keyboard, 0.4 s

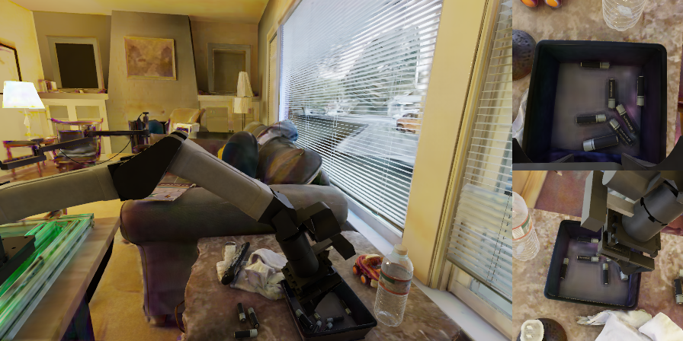R 116 436 475, 43 88 19, 28 7 -96, 55. Camera 500, 1 26 97, 100 -3 0

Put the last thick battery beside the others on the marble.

> d10 f13 w2 l1
